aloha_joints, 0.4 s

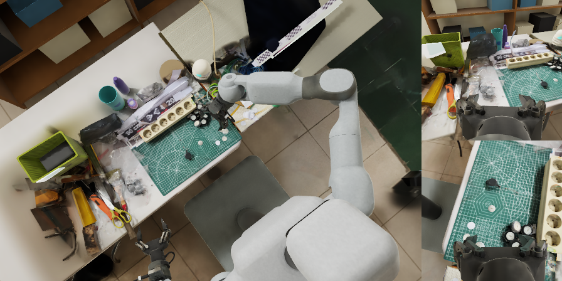R joints 21 50 -78 82 29 -19 -55, 495 -89 84, -6 33 -94, 97 24 3, 89. L joints 117 -68 -72 -135 -25 32 31, 299 342 203, 79 -21 -58, -26 -97 -1, 89. Camera 261 85 1481, 12 -9 -99, -59 -81 0
[2.042, -1.186, -1.265, -2.361, -0.430, 0.565, 0.539, 1.00, 0.374, 0.868, -1.360, 1.427, 0.502, -0.332, -0.968, 1.00]

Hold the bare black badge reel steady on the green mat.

[2.042, -1.186, -1.265, -2.361, -0.430, 0.565, 0.539, 1.00, 0.316, 0.985, -1.353, 1.399, 0.525, -0.327, -0.944, 1.00]
